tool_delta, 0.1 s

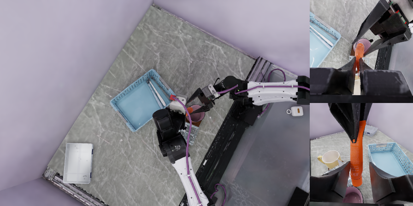R 158 983 142, -86 -2 -51, -51 -1 86, 45. L 124 937 117, 41 60 69, 91 -31 -28, 8. Camera 1233, 1 99 17, 100 -1 0

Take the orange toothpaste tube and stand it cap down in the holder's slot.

R493500459499498502501 L499499498501500500492
